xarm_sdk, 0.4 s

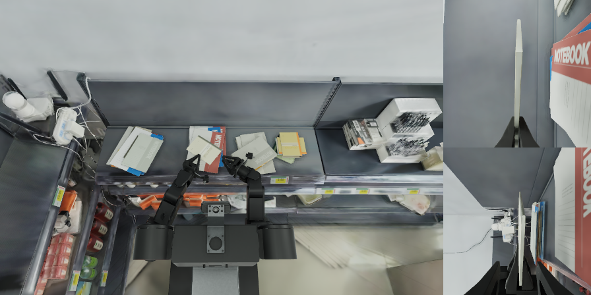R 429 -43 119, 59 80 0, 1 0 -100, 33. L 446 83 115, 89 -45 -1, 0 1 -100, 3. Camera -149 4 1238, 50 -3 -87, -1 -100 3
right.set_servo_cartesian([429.0, -42.6, 119.4, -89.8, -0.3, -36.4])
right.set_gripper_position(284)
left.set_servo_cartesian([445.6, 83.5, 115.3, -90.4, 0.6, -117.0])
left.set_gripper_position(27)

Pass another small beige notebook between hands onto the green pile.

right.set_servo_cartesian([448.8, -3.5, 115.7, -90.2, 0.2, -35.8])
right.set_gripper_position(287)
left.set_servo_cartesian([449.1, 79.3, 119.6, -89.6, 0.6, -117.2])
left.set_gripper_position(0)
